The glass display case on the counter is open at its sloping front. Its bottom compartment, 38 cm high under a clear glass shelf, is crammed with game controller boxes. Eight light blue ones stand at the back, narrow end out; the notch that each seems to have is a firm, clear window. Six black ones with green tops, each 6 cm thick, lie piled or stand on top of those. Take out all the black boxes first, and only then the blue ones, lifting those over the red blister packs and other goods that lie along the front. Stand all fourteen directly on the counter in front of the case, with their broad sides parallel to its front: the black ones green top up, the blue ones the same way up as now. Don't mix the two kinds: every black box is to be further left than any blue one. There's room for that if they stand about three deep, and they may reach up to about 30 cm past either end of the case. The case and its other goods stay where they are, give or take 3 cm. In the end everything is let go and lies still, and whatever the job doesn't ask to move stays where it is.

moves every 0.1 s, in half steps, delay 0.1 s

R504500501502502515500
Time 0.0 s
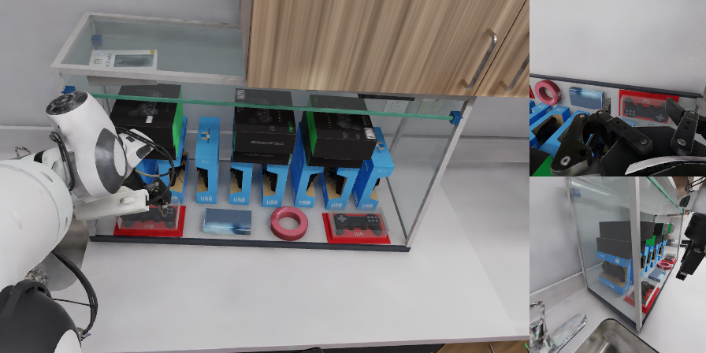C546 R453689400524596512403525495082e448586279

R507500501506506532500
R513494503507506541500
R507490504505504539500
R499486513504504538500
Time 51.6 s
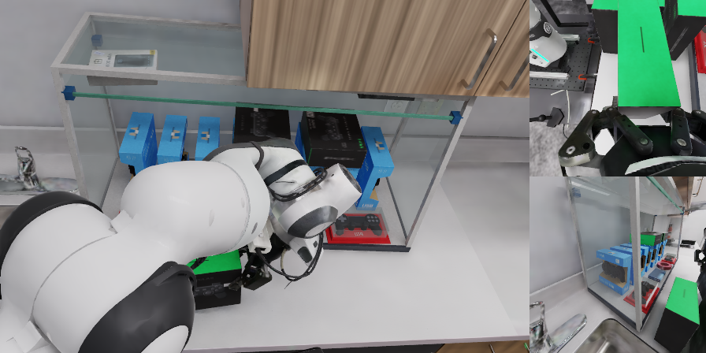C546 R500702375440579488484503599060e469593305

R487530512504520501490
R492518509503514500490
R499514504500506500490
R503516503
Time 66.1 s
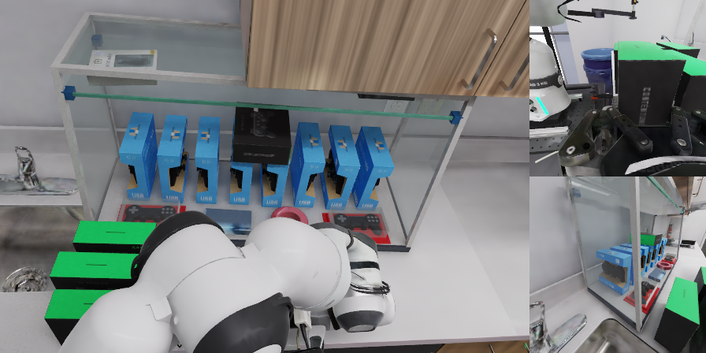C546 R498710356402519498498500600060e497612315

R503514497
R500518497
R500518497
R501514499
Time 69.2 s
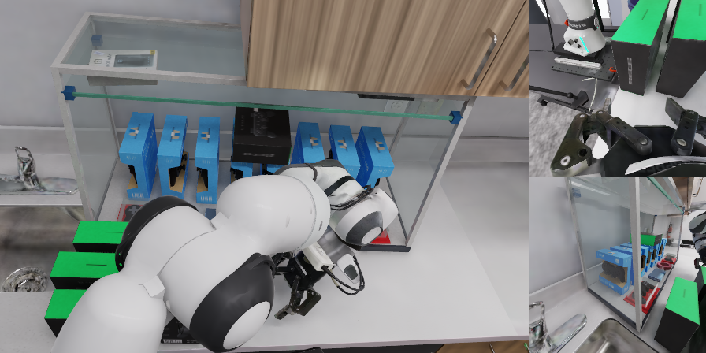C546 R522713365434563458456514589082e490613324

R503504518498474475500
R503506518498472475500
R503506521500474473500
R501504520500474473500
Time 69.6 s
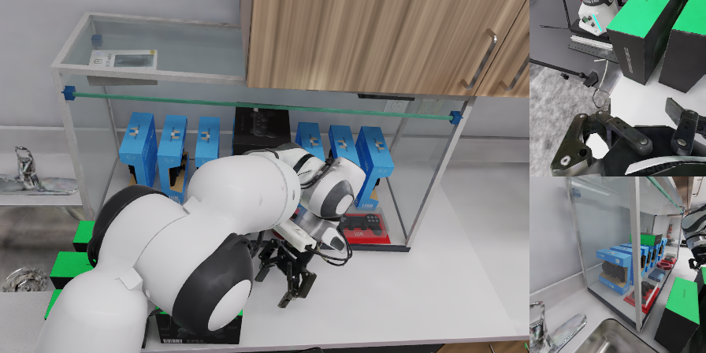C546 R523714369458573446443524578082e483610326

R498500520500472473500
R500500521500472473500
R499500523500472473500
R499498523500474473500
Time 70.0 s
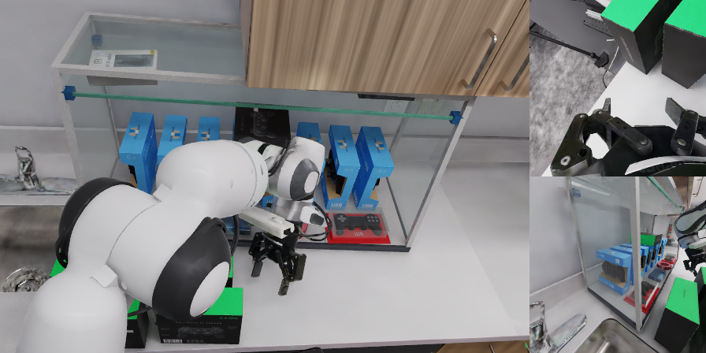C546 R523714374485579440433536565082e475606326

R499498523501474474500
R496496523501472474500
R496492526501472474500
R495490527501472474500
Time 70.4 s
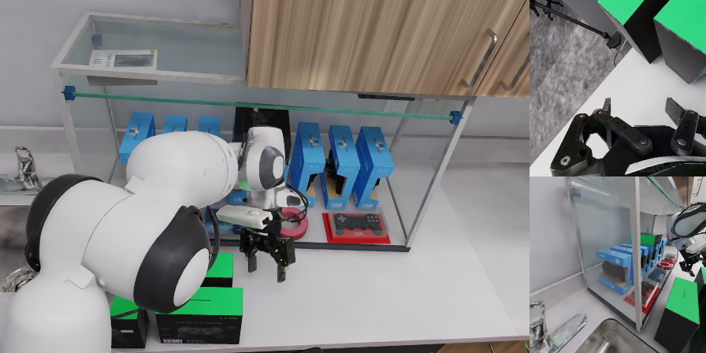C546 R523713380512579440429549550082e469603325

R495486530503472476500
R496484529503472476500
R495480533504472474500
R494480534504472474500
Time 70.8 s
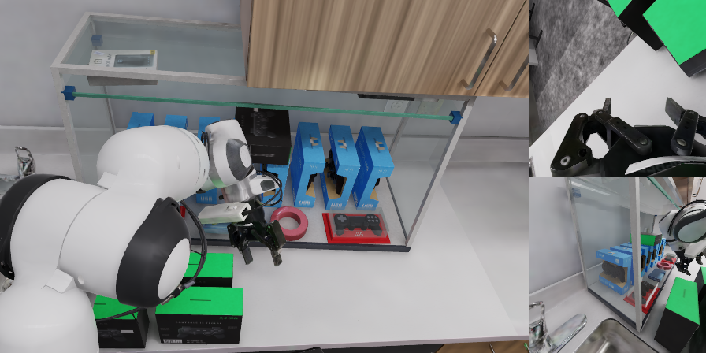C546 R522710387539575447430561536082e463600323

R492478536504470474500
R492476536503470476500
R492474539504472477500
R492472539506472476500
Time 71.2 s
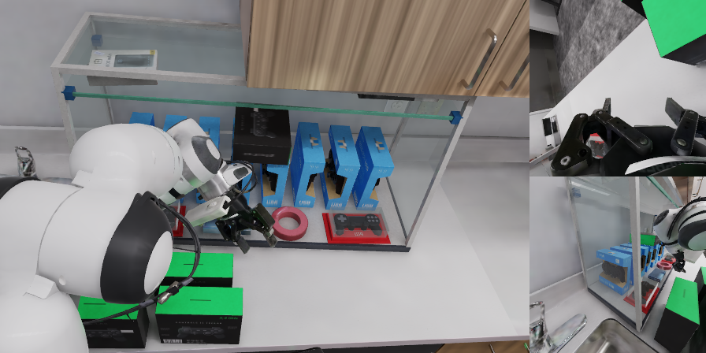C546 R520705395562567460435573522082e458598321

R492470539506470476500
R490470539506470476500
R490468542506472476500
R490468542506472476500
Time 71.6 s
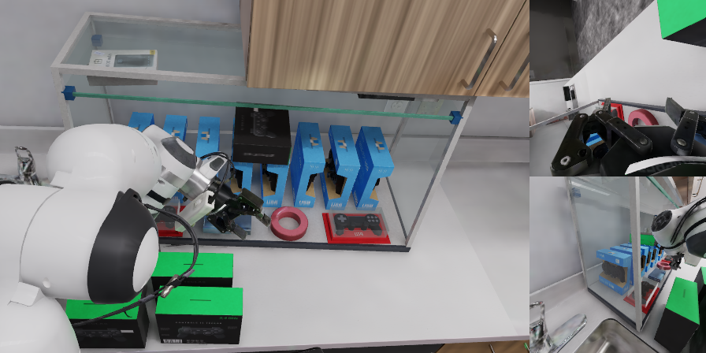C546 R518699404580556478445583511082e454596318

R489468543504470477500
R489466543504470477500
R489464543507470477500
R489464543507470477500
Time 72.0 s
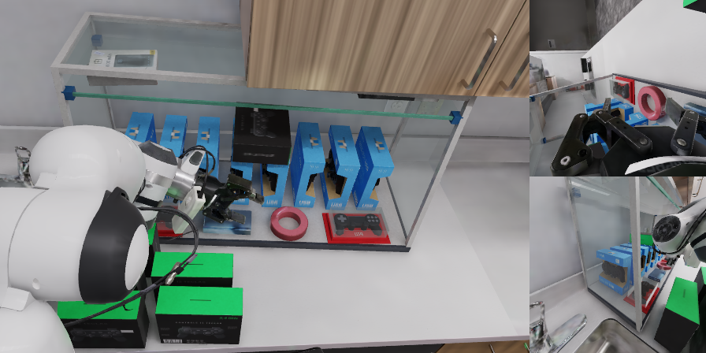C546 R516692414591541499459591502082e452595317

R487462542507470477500
R487462545507472477500
R486464546506470478500
R486464546504470477500
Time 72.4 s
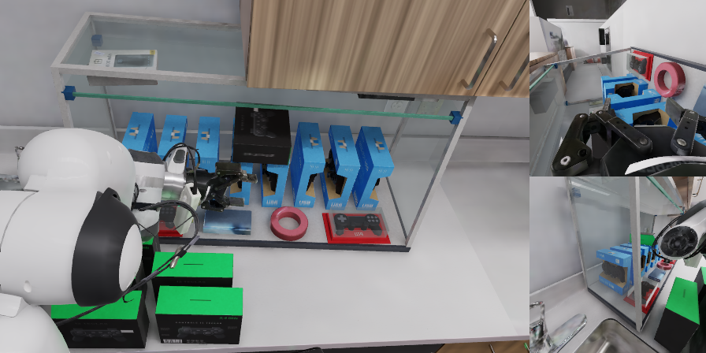C546 R513684424595525521475597499082e451594315

R486460546506470478500
R483460546507470477500
R492478525503482487500
R502496504503496497500
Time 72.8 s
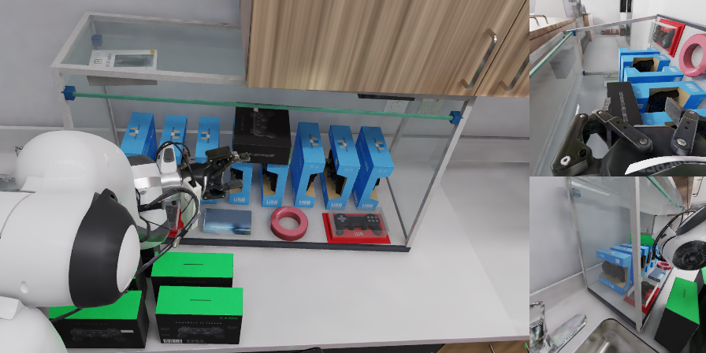C546 R509677434591509541491600498082e450594314

hold
hold
hold
hold
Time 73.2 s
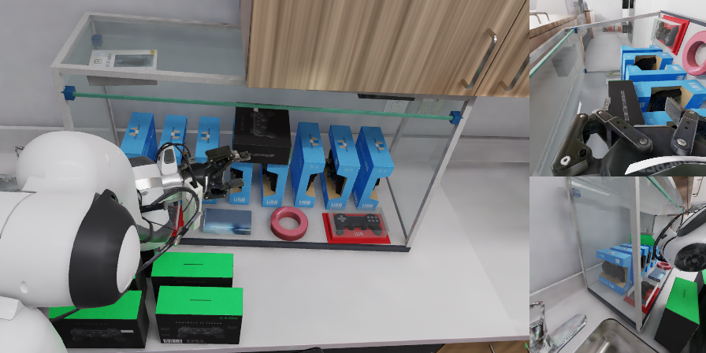C546 R510676434591508542492600499082e451594314

hold
hold
R498490511501494496500
R497482521501486490500
R499478528503482487500
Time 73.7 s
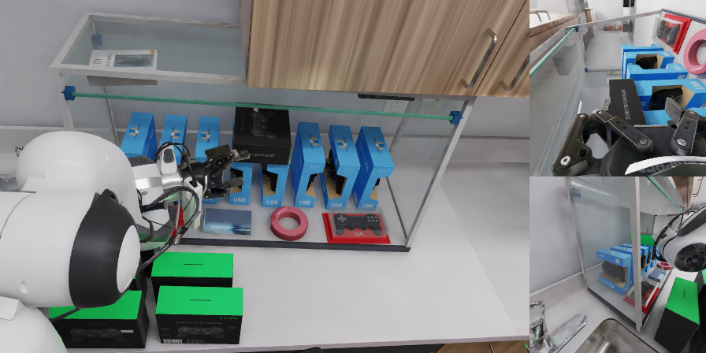C546 R509675435590506544494600499082e451594314

R502482525504484490500
R517490526501490493500
R533498526
R547504528
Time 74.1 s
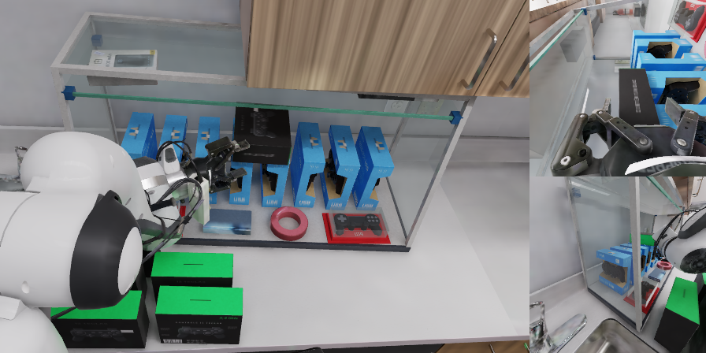C546 R511672440586500551500600500082e451594315

R543502530
R534500525
R530500521
R519502514500500500460
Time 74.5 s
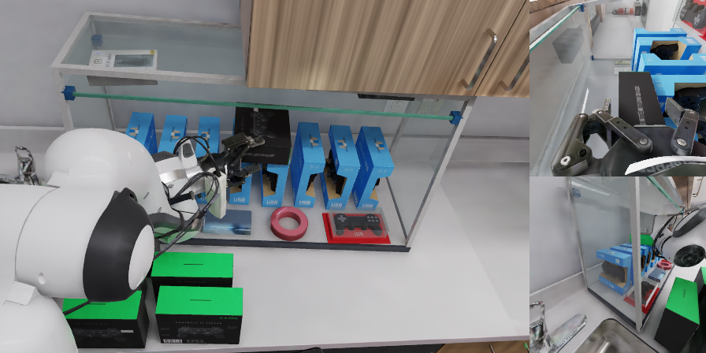C546 R519672445586500551500600500082e454596319

R510502509500500500460
R502502504500500500460
R501500501500498500460
R503484484496500502460
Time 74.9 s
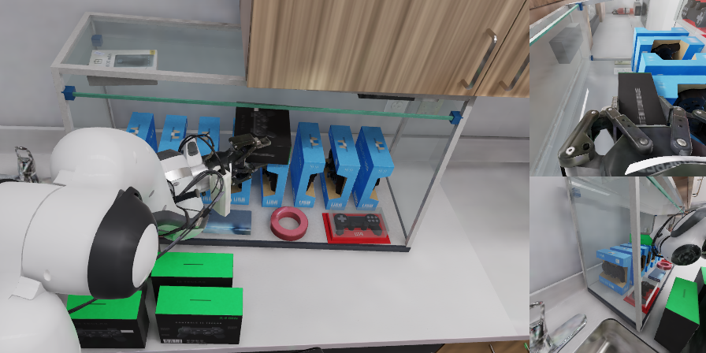C546 R521672447586500551500600500061e454597319

R505468470492500503460
R508452451488502505460
R510448450486502504460
R505474470493502502490
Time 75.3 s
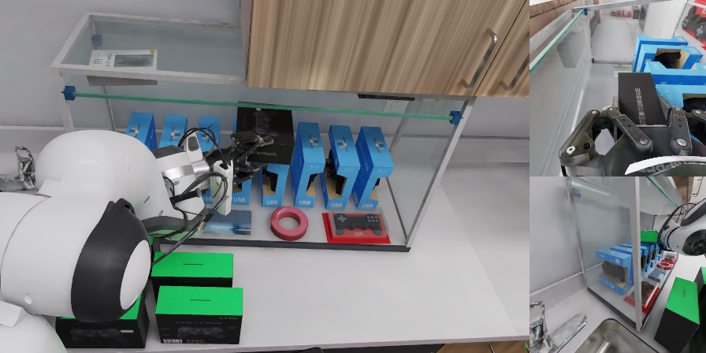C546 R522665440586505550498600493060e454593312

R502492491
R502506504
R502498504
R500492503
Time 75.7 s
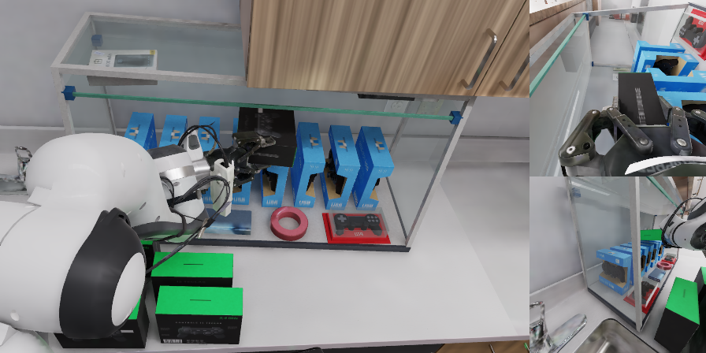C546 R522664437587507550497600491060e454591308

R500494500
R500496500
hold
hold
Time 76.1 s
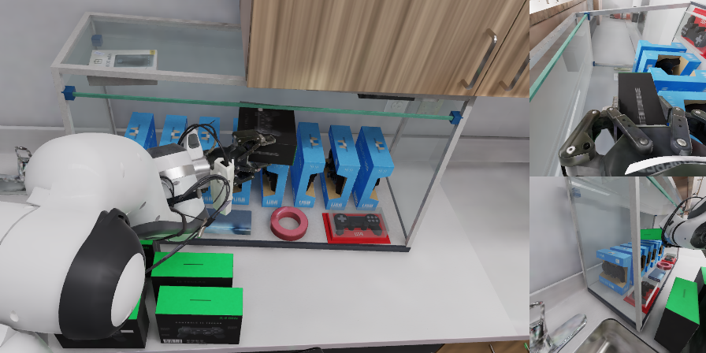C546 R522663438586506550498600492060e454591307

hold
R506482478493500502490
R511462457486502504490
R518452441481504507490
R518458444481504507490
R521470449478504507490
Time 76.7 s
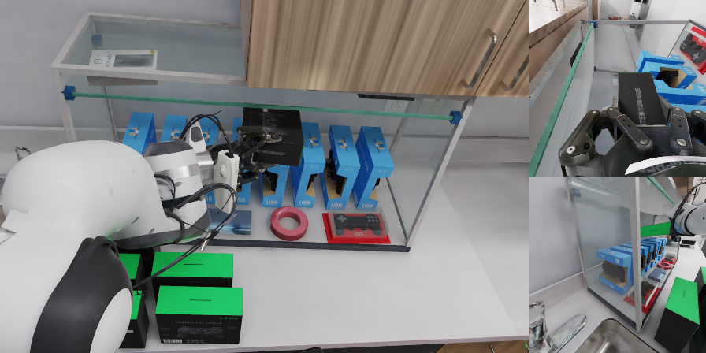C546 R525655429587513548496598482060e453588297

R522468448476504509490
R525468445472504510490
R526474443468504512490
R528488450465504515490
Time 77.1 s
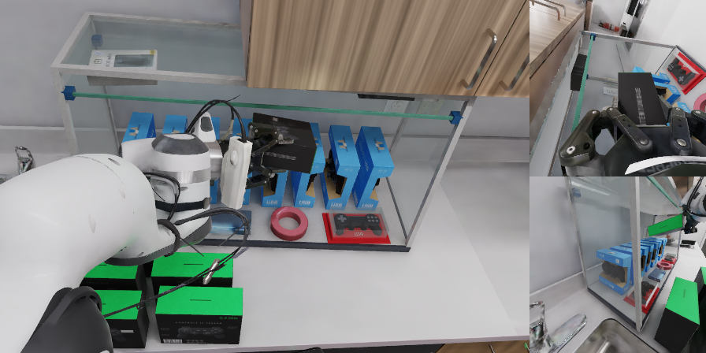C546 R530649418587526541490593464060e453586285

R528494456466502518490
R526506464467502519490
R525514469466500521490
R521522473466498523490
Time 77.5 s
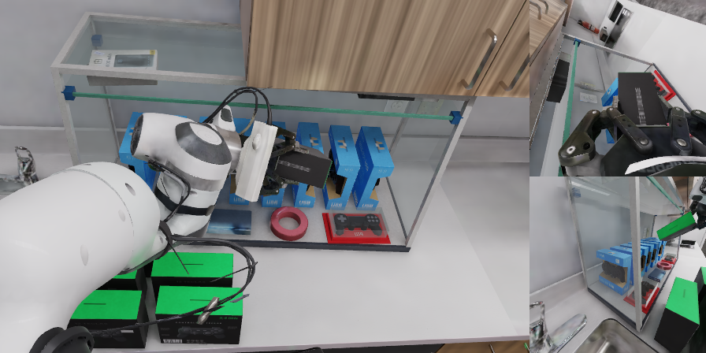C546 R536649408584545530479579443060e453586279

R520526478468496525490
R517528481470494525490
R516532482472494526490
R513534482473492527490
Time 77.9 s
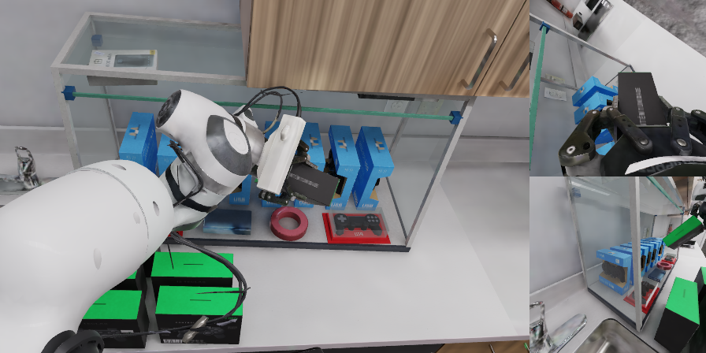C546 R541655402574564520469559425060e455586281

R512536484474492530490
R506538484475490531490
R505536486478488531490
R499538489482486532490
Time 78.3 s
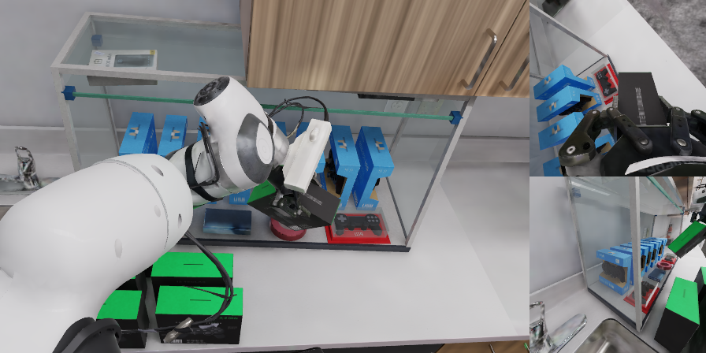C546 R543663397558581510464536414060e457587285

R496540489482486532490
R494542495485484532490
R490542496488484535490
R486544501492482536490
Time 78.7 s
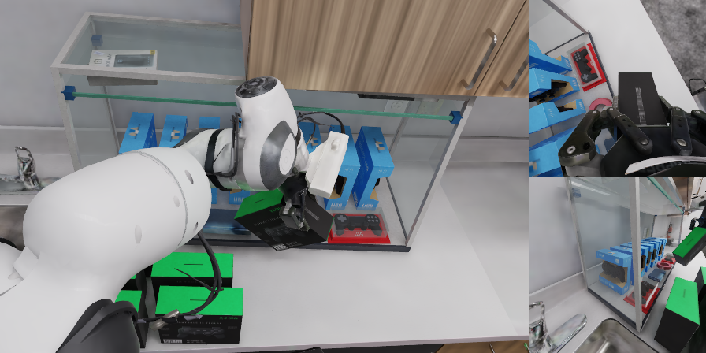C546 R542672394537593503468516407060e459587290

R483544504492482536490
R474546512496482534490
R471548515501482535490
R464548519504480535490
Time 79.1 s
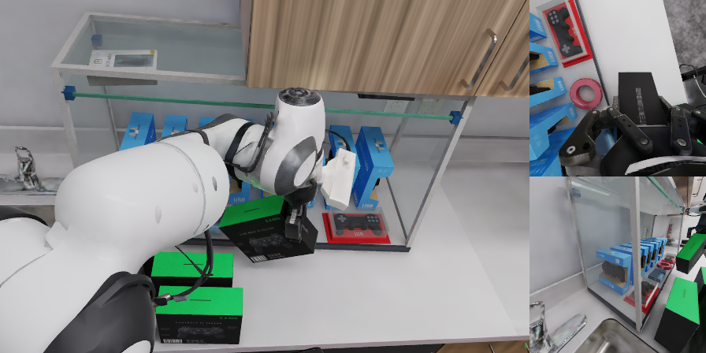C546 R537683394512599502478504403060e461589298

R464548519502480534490
R456546525502482531490
R453544526502484531490
R449540522502486531490
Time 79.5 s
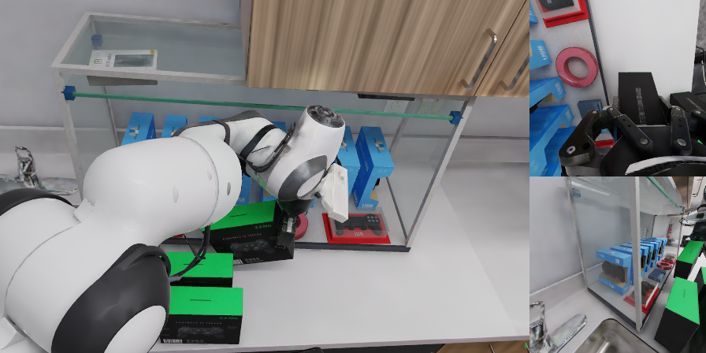C546 R528693397488599502491501400060e463592307

R449536519502486531490
R444534518502488528490
R444532515502492528490
R445536510500494527490
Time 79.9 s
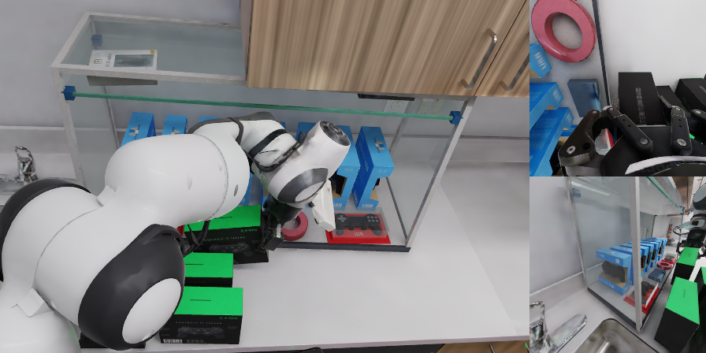C546 R516702399467594500500500400060e465596315

R451536507500496524490
R472522507501498514490
R480520504503500508490
R483522498503500508490
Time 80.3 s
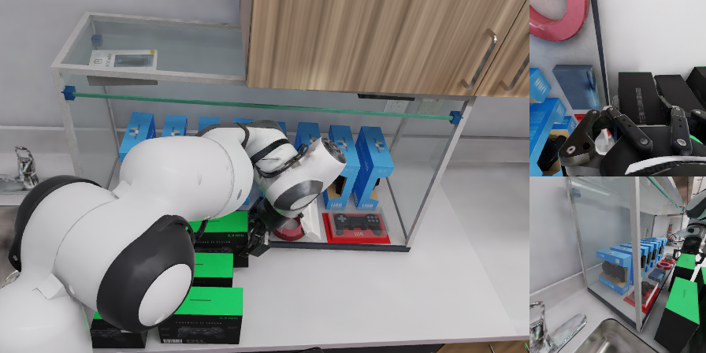C546 R507708400454589498503499400060e467599319

R480530496501500508490
R487524502
R495516506503500503490
R499514504
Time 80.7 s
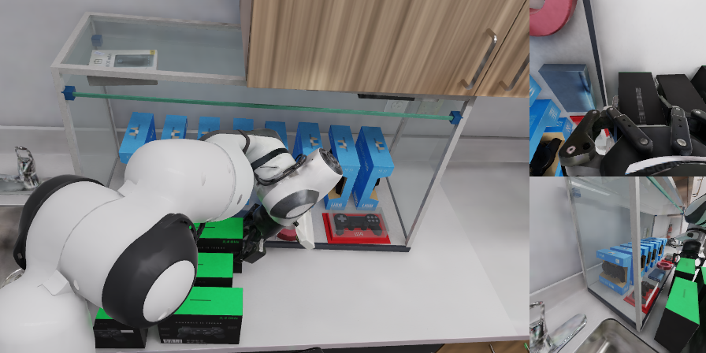C546 R504713399451587497503499400060e467600321

R500518503
R500516506
R498514506
R502514504
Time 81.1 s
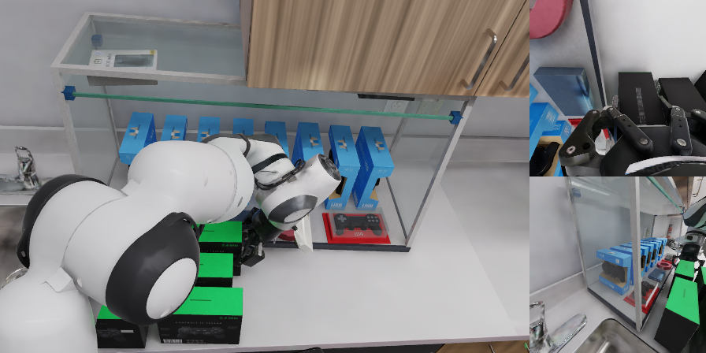C546 R504717399450587498503499400060e468600322

R502510504
R500510506501500501514
R500508506500500500514
R500506506500500500514
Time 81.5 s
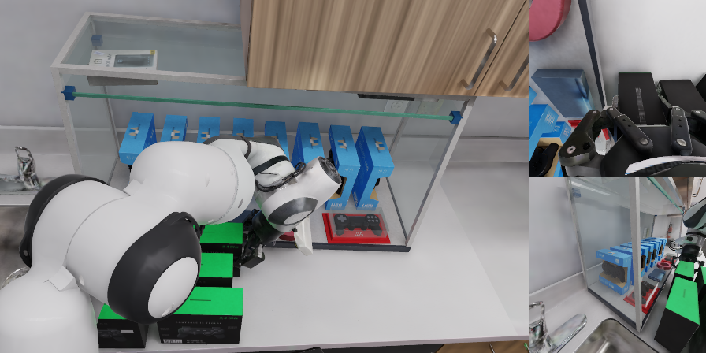C546 R504718399450587498503499400062e468601322

R502502504501500499509
hold
hold
hold
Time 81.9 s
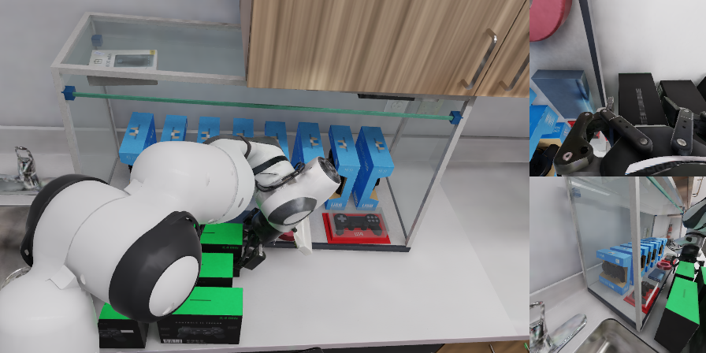C546 R504718399450587498503499400074e468601323

hold
R514478502
R528456501
R542442497501506501500
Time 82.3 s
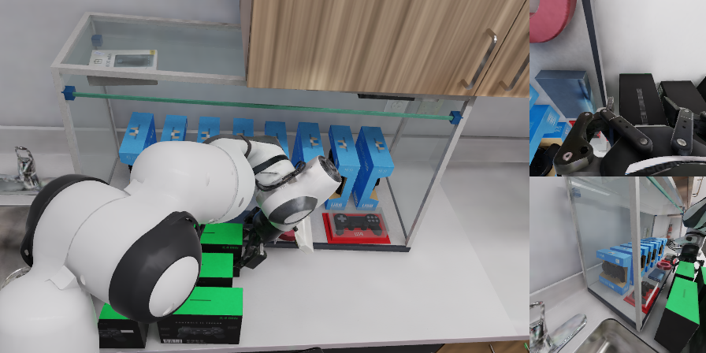C546 R505716400451587498503500400074e468601322

R548448494503512503500
R548454494506518502500
R544450499509524502500
R537446501512530505500
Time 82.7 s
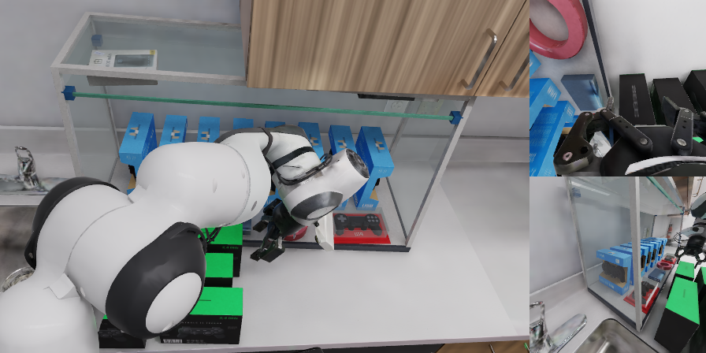C546 R516705399450586506493503400074e470599318

R531450501513532506500
R530458505515534508500
R526462510515534508500
R523466513515534510500
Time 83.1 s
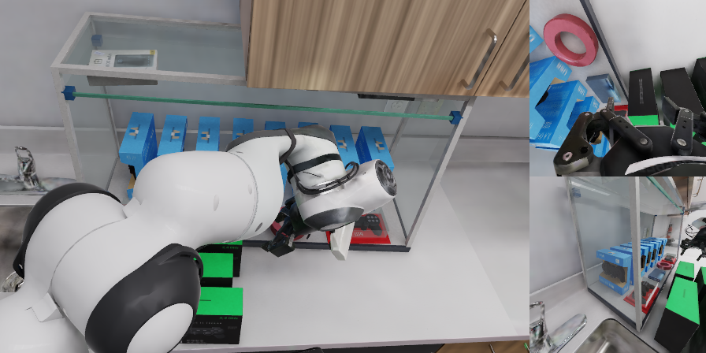C546 R523695399450583526469511406074e471596311

R523470513516534512500
R526472515516532512500
R527474518515532513500
R530476524516532515500
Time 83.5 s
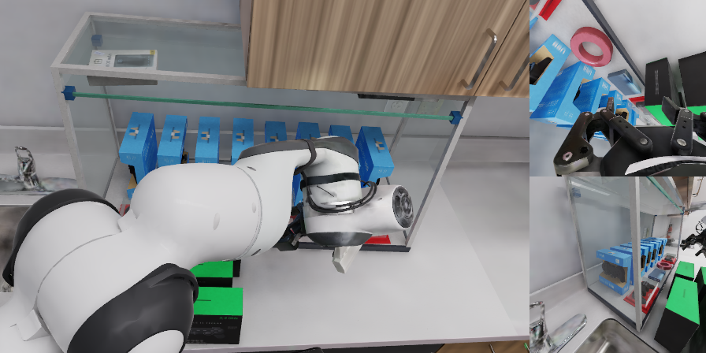C546 R528688402453575547445517418074e470593306

R533478526516532515500
R537480527516532515500
R537480533515530516500
R545486537515530516500
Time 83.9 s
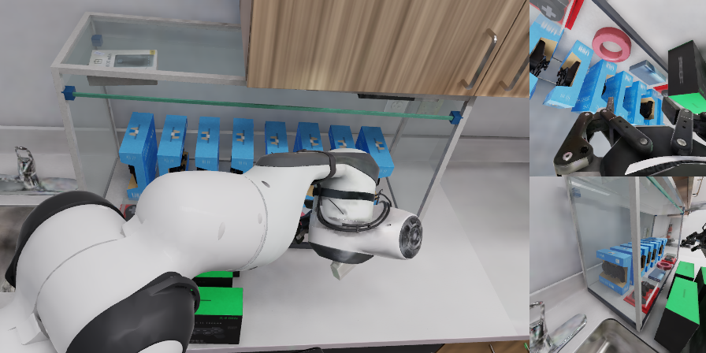C546 R535684408459563566426519435074e471594305

R549490541515530516500
R552492546514530515500
R552492546514528515500
R555494549512526513500
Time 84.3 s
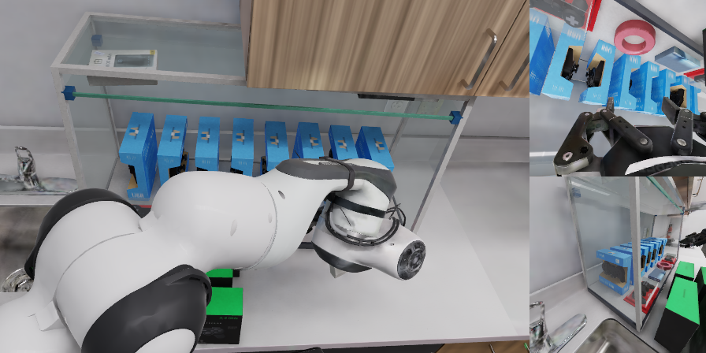C546 R545681416468552580412514455074e474596309

R555496549509526514500
R554498550506524511500
R553498549506522508500
R554500548506520508500
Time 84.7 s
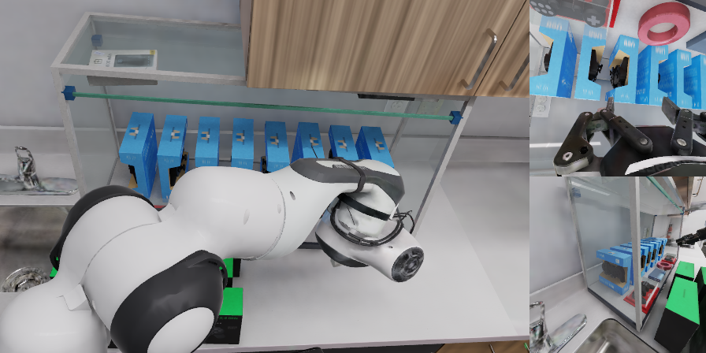C546 R556681425479544587404508473074e477600315

R554502548505520510500
R532500531503512505500
R529498528503510503500
R531496525503512503500
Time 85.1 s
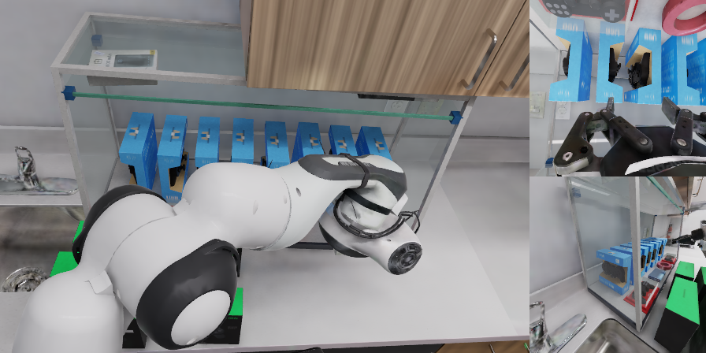C546 R565681433487541590401504484074e481605321

R536502532502512504500
R518504522500506503500
R516498515501504501500
R518496513501506501500
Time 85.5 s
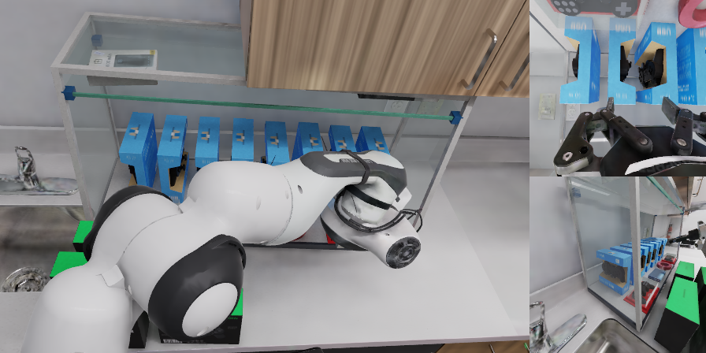C546 R570682438492540591400502490074e482607324

R517500517501506501500
R514502518501506501500
R513500512
R513500512501504501500
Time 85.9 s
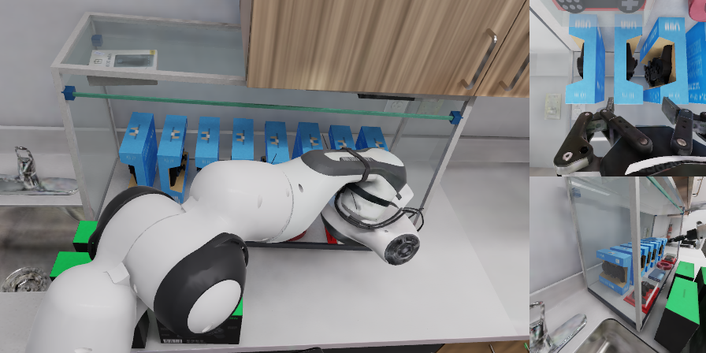C546 R572682440495540592400501494074e483609325

R513500512
R513500512501504501500
R507498507
R502500504
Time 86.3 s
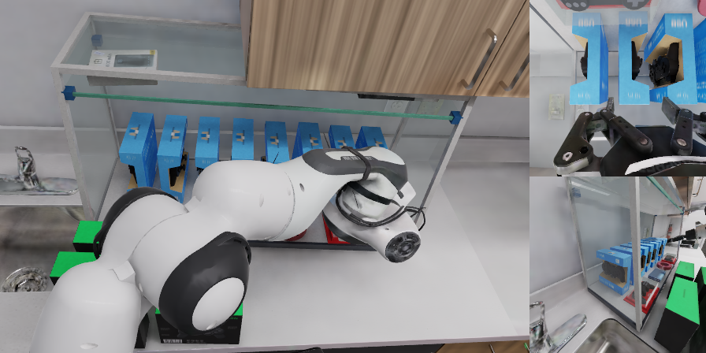C546 R574682442497539592400500496074e484611326

R501498501
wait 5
R500508521
R500516543
R500524554
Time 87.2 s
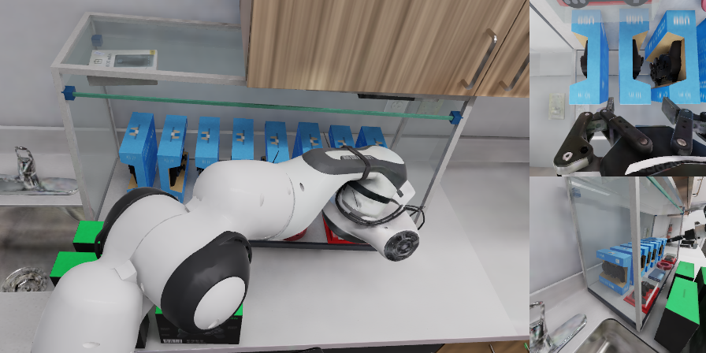C546 R574682445497539592400500497074e484612327

R502522549
R502514540
R502512534
R501508523499502499460
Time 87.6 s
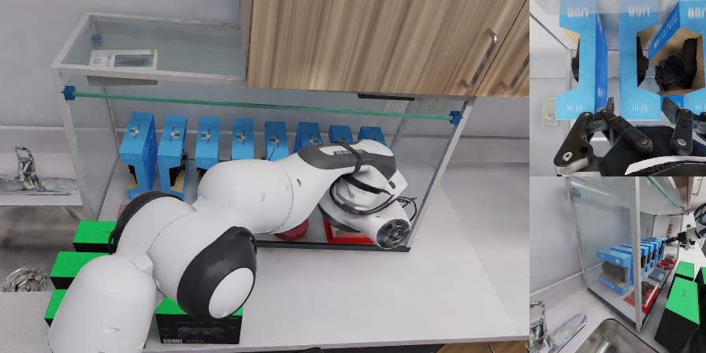C546 R574687454497539592400500497074e486618333

R502502510499502499460
R501498501499500501460
R500500500499500501460
R499478499501500501460
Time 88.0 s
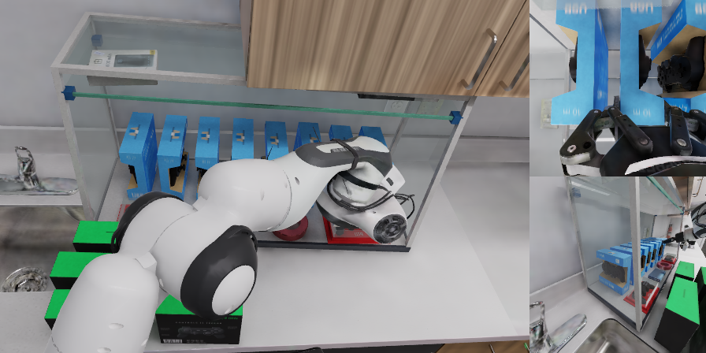C546 R575687456498539592400500497056e486619334

R499456499503500500460
R500432494504502501460
R499428492504502501490
R498460493
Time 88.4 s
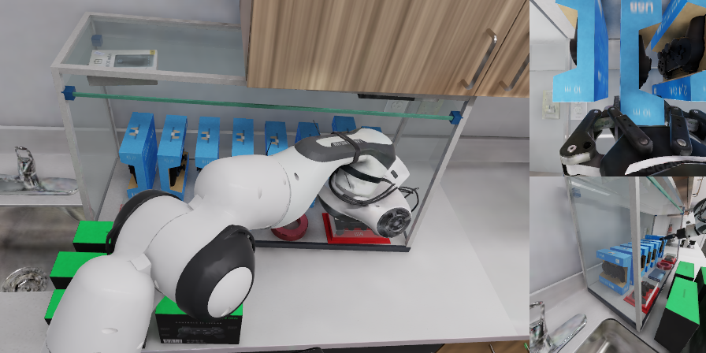C546 R575678456498537593400500498056e485617332

R497490497
R497506500
hold
R501492501
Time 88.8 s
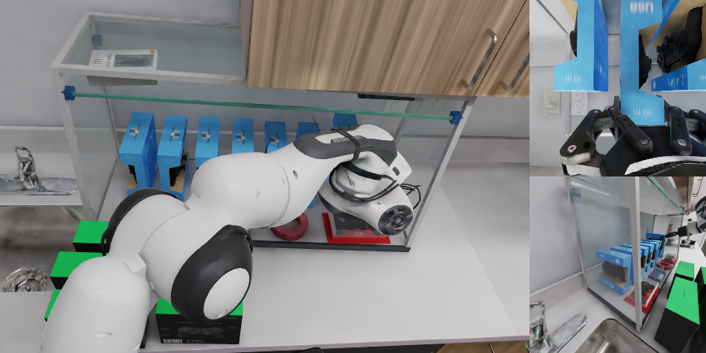C546 R574676455498536593400500498056e484615331

R500494500
hold
hold
hold
